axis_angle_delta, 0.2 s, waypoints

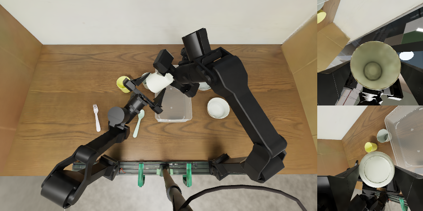R 327 5 323, 33 57 -75, -29 -70 -65, 58. L 325 38 289, 69 -67 26, 43 67 60, 86. Camera 62 31 788, 32 -1 -95, 0 -100 0

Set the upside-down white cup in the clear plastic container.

right position: 0.5 -1.6 -0.5; rotation: -0.70 -0.47 0.54 4.8; gripper: 4.7
left position: -2.1 2.7 -1.3; rotation: 0.91 -0.23 0.35 7.2; gripper: 8.6
